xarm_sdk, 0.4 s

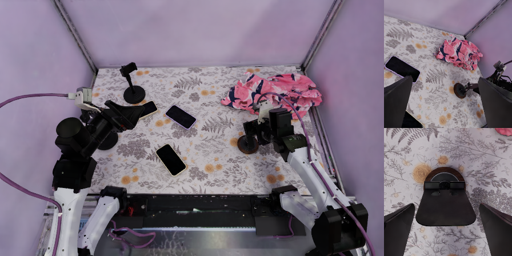R 258 -236 132, 67 25 -70, 36 -93 1, 86. L 219 202 378, 90 -44 -4, -34 -74 59, 86. Camera -185 -8 955, 50 3 -87, 1 -100 -3
right.set_servo_cartesian([258.1, -236.0, 132.2, 178.9, -45.7, 21.9])
right.set_gripper_position(850)
left.set_servo_cartesian([219.4, 201.9, 377.8, 93.4, -54.1, 61.0])
left.set_gripper_position(850)

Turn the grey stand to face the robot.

right.set_servo_cartesian([263.0, -233.2, 120.5, 180.6, -45.4, 19.7])
